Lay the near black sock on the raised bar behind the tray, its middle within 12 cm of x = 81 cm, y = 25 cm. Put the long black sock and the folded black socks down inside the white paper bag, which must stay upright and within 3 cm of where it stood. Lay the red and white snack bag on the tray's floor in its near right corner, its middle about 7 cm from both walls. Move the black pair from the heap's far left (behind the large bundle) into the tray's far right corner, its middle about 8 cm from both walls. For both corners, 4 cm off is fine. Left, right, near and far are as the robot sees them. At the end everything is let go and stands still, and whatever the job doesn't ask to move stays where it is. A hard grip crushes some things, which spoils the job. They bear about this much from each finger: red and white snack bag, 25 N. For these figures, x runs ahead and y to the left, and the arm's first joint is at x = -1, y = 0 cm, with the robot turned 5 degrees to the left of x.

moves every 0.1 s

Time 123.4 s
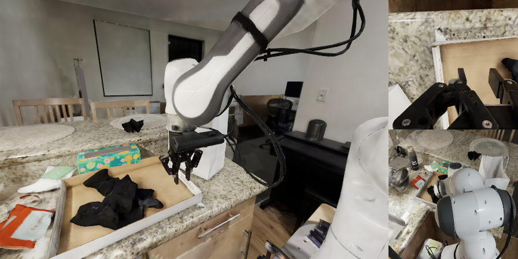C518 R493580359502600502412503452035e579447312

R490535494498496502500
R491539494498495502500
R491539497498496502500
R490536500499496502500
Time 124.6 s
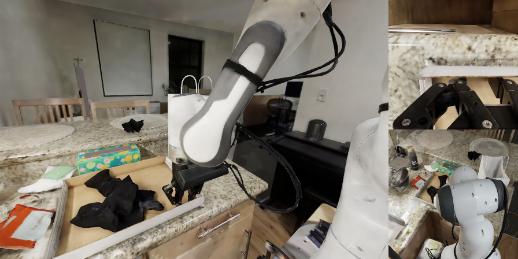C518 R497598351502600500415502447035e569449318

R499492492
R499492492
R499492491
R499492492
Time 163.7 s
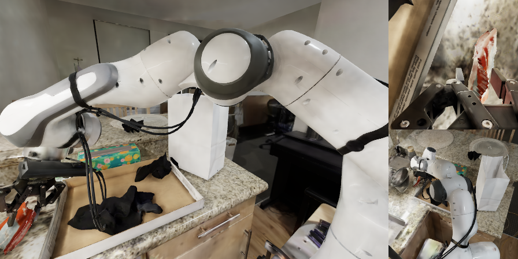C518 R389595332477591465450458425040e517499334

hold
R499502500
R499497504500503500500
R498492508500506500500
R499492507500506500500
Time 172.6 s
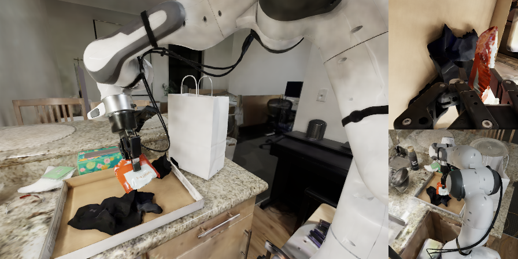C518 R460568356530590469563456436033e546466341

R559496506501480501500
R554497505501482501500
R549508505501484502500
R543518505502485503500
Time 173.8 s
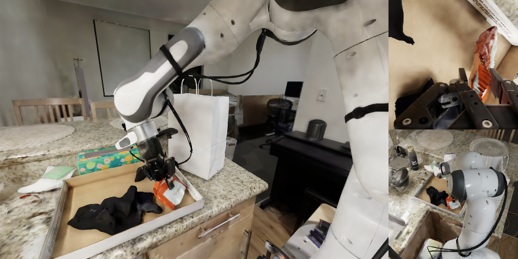C518 R482589361540590481581456462033e550463341

R504512501500499503500
R503507501
R503506500
R503505500
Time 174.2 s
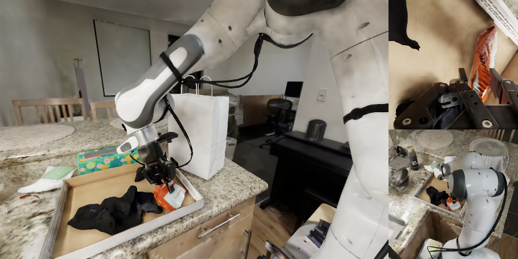C518 R482592361540590481582456463033e549464342

R503506500
R504507500
R504507500
R503504500
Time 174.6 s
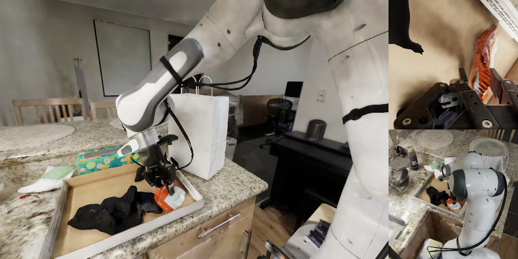C518 R482594361540590481582456464033e549465343

R503502500
R503502500
R503501500
R503501500
R503501500
R503501499
R503501499
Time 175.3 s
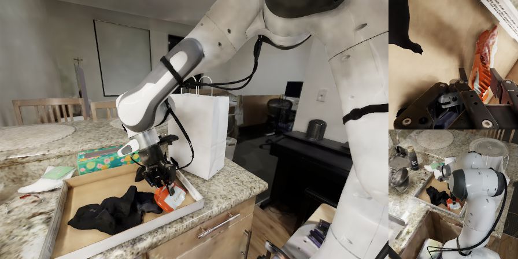C518 R482594361539590482582457463033e549465342

R503501499
R503501499
R503501499
R503501499
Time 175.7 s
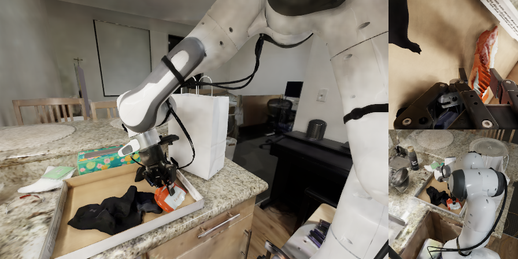C518 R482594361538591482583458463033e549464342

R503501499
R503501499
R503501499
R503501499500502500518
R502501499500502500518
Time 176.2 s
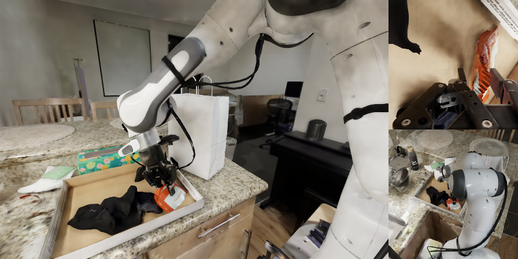C518 R482595361538591483583458463040e549464342

R503501499500502499515
R501497498499501499505
R498495498
R497495498
R497495498
R497495498
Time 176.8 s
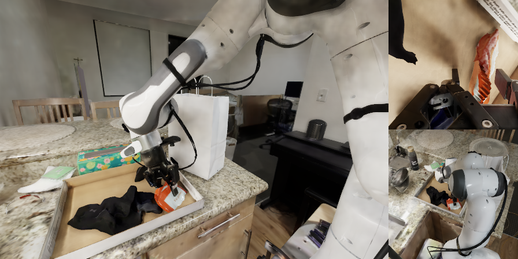C518 R483596362538591482583458462050e550464342

R498495497
R499496497
R500497498
R495485502
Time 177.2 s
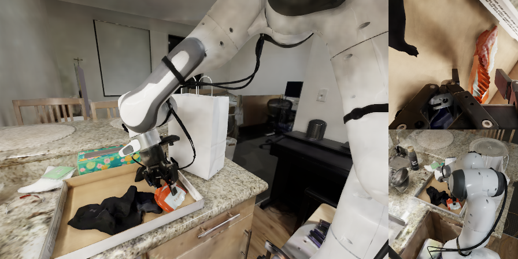C518 R482594361538591481582458462050e550464342

R490473505
R484461509
R482454511
R480449514505499504500
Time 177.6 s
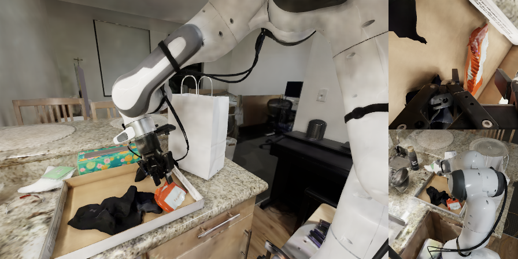C518 R478583363538591482582458461050e551463340

R479446517509499508500
R479442519513498511500
R480439520516498512500
R480437522517498513500
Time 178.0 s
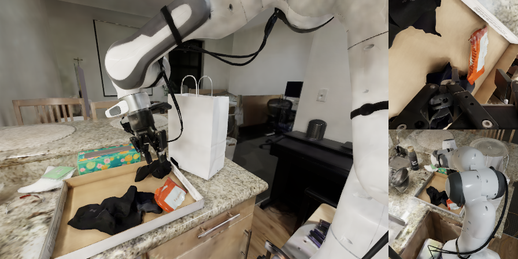C518 R470565368528596492586471458050e555457334

R479438525519498514500
R486459520515498510500
R493480515510498506500
R497498510506499502500
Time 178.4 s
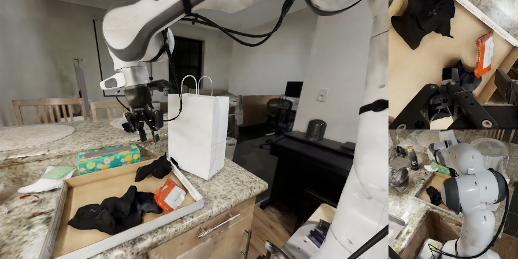C518 R466550372519598502589484457050e561453327

R499508509505499501500
R499510509504499501500
R499509509504499501500
R499507507503500501500
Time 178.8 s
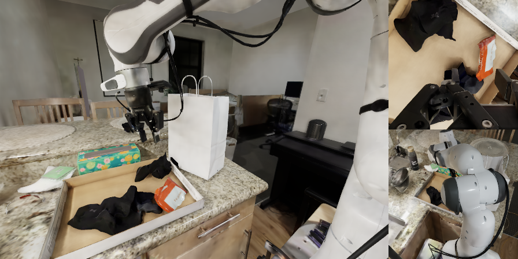C518 R466552373518598505589485457050e561453327

R499504505
R499502503
hold
hold
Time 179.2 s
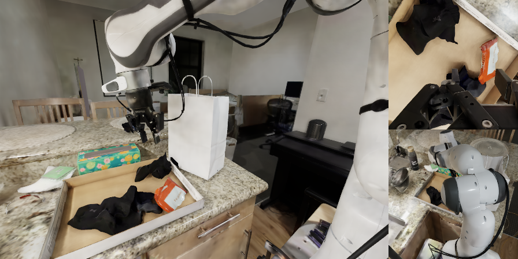C518 R466552374518598506589487457050e561453327

hold
hold
R499500499500500499538
R499500499500500499538
R500500500500500500535
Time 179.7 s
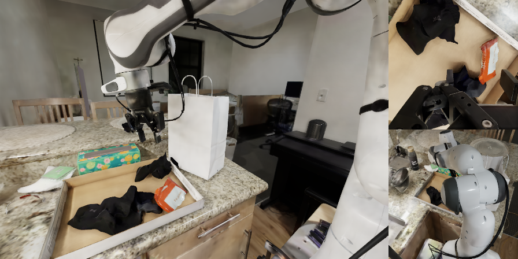C518 R466553374518598506589486457067e561453327

R500499500500500500525
R500499501500500500516
R500499500500500500507
hold
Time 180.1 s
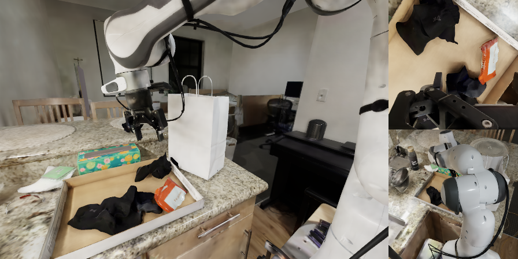C518 R466553374518598506589486457088e561453327

hold
hold
hold
hold
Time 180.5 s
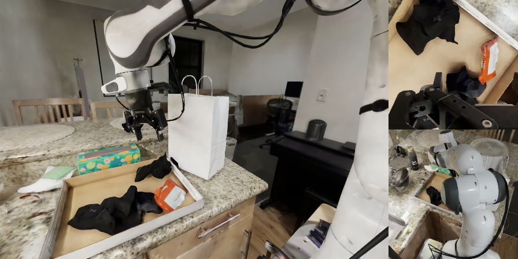C518 R466553374518598506589486457088e561453327

hold
hold
hold
hold
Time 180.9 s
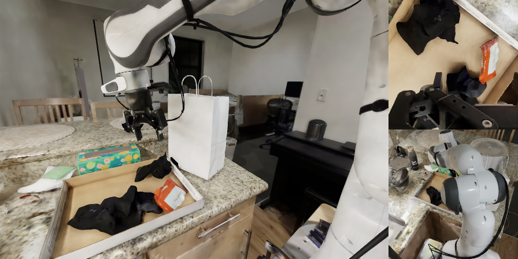C518 R466553374518598506589487457088e561453327

hold
hold
hold
hold
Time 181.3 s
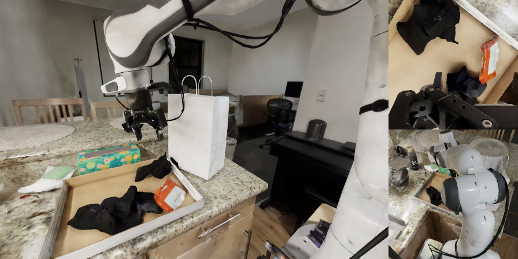C518 R466552374518598506589487457088e561453327

done
